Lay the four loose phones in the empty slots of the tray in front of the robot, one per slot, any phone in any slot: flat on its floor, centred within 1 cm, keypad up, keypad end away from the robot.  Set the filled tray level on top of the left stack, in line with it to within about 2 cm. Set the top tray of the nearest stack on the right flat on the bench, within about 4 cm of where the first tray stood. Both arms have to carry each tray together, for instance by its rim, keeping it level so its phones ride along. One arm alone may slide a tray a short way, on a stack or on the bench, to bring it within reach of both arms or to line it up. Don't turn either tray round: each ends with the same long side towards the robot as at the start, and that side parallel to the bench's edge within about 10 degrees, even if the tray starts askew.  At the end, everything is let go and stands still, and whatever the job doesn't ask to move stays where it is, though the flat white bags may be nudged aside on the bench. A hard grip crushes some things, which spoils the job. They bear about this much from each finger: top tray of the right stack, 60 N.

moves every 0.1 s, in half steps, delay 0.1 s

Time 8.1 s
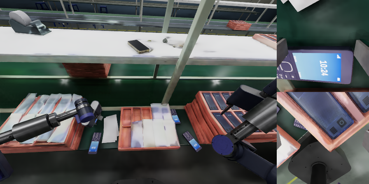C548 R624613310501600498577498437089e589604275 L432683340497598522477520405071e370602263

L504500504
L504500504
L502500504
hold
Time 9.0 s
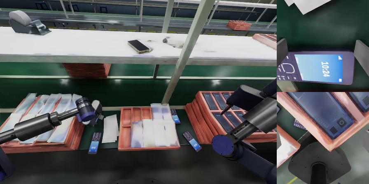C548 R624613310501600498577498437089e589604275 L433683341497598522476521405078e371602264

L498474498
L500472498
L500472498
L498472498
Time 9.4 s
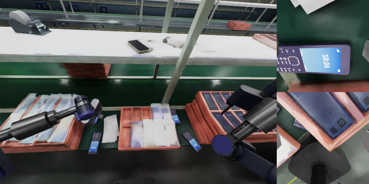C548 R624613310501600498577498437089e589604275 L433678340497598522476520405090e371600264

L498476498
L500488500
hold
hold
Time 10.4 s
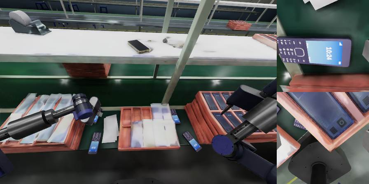C548 R624613310501600498577498437089e589604275 L433674341496597524481523404090e370600264

L507504514510476495500e513520487
L509504517512472493500e515524485
L507506518515468491500e515526483
L507506518515466491500e517528479
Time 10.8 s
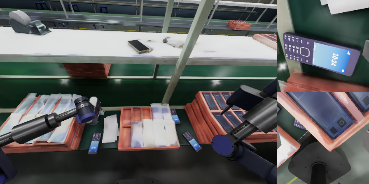C548 R624613310501600498577498437089e589604275 L434674345495595532503532405090e373605261

L507504518517464489500e521530477
L507504518519460487500e522532475
L505504516519458485500e524532473
L505504516519458483500e526534469
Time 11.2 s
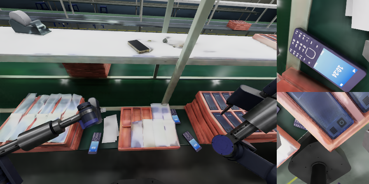C548 R624613310501600498577498437089e589604275 L435675349493590543534543416090e377611256

L501504514519456483500e526534467
L499502510521456481500e526532465
L498502508521456479500e524534461
L496502506521456479500e526532462
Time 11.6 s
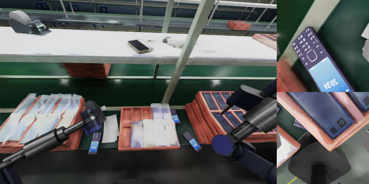C548 R624613310501600498577498437089e589604275 L435675352489584554566547441090e382618249

L496500504523456479500e526530462
L492500502523458479500e524528459
L488500499521460477500e525528457
L488502495521460477500e525526457
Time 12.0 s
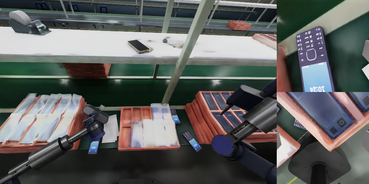C548 R624613310501600498577498437089e589604275 L434674353483576563588541475090e388624241

L487502491521462479500e525524457
L487500489521464479500e523522457
L485500489519466479500e520520459
L485502487519470481500e520518461
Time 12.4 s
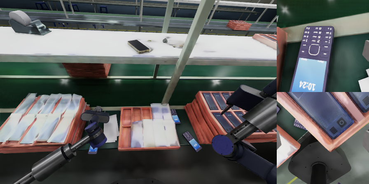C548 R624613310501600498577498437089e589604275 L431674351476568569596526509090e393629232

L487502485519472483500e518516461
L487500485517476483500e518514465
L487500487515478485500e516512469
L489502487513480489500e514508473
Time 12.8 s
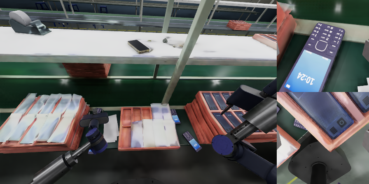C548 R624613310501600498577498437089e589604275 L428674349470562572595509531090e397632225

L493500488511486491500e511508477
L493500490508490492500e507506480
L492502492506492494500e507504486
L496500496504494496500e504502492
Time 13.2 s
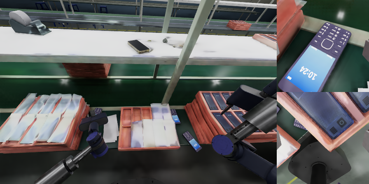C548 R624613310501600498577498437089e589604275 L426674347467559574591500541090e399634220

Le502500498
hold
hold
hold
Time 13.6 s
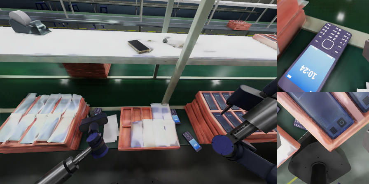C548 R624613310501600498577498437089e589604275 L426674346466558574590498543090e399634220

hold
L497508510500502500500
L493516518
L493516520500502500500
L493516522
L495514520500502500500
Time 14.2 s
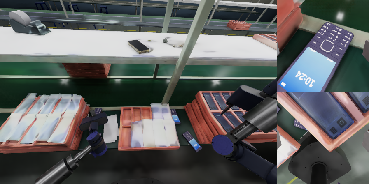C548 R624613310501600498577498437089e589604275 L425677349467558574591498541090e399634221

L499518510
L502526502
L502526500
L502522498
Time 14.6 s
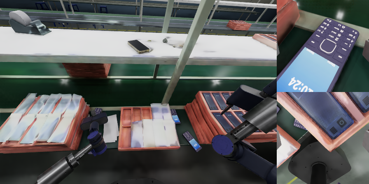C548 R624613310501600498577498437089e589604275 L424682351468558574591498541090e398633222

L507510490500506500490
L509502485500512500490
L507502482500512500500
L507502482500510500500
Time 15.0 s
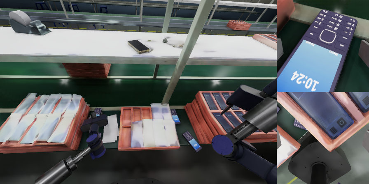C548 R624613310501600498577498437089e589604275 L426684349472558576593498536081e396634220

L507502484500508500500
L507502486498508500500
L505502490500506500500
L502502492500506500489
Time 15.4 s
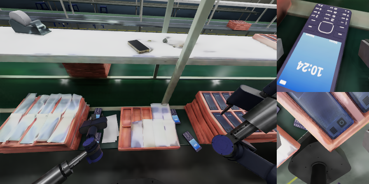C548 R624613310501600498577498437089e589604275 L427684347476559578595498530081e393634217

L505502490500506500489
L505500490500506500500
L505502490
L502502492500504500500
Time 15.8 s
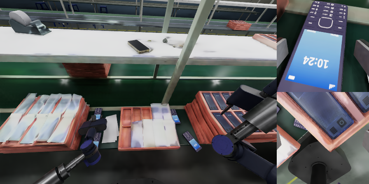C548 R624613310501600498577498437089e589604275 L428684345480558579597498526071e390634214

L504500494
L502500494500504500500
L502500494
L502502496500504500500
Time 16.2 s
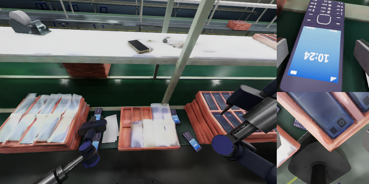C548 R624613310501600498577498437089e589604275 L429684343482558579597498523070e389634213

L502500496
L500500494500502502500
L502500496500504502500
L504500496
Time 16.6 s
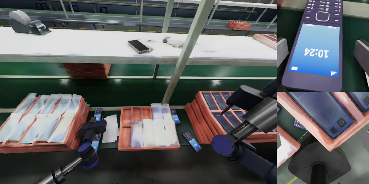C548 R624613310501600498577498437089e589604275 L430684343484558580598498521070e388634212

L502500496
L502500496500502500500
L502500496500504500500
L502502494
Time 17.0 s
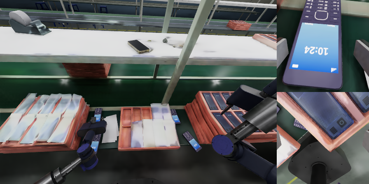C548 R624613310501600498577498437089e589604275 L430684342485558580598499519070e387634211

L502502494500502500500
hold
hold
hold
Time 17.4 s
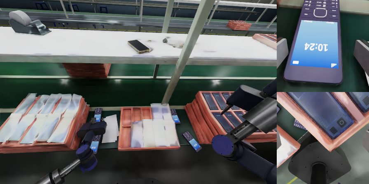C548 R624613310501600498577498437089e589604275 L430685341486558580598499518070e386634211

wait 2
L500498500500502500495
L500498500500502500495
L500500500500500500490
L500500500500500500490
L500498500500500500490
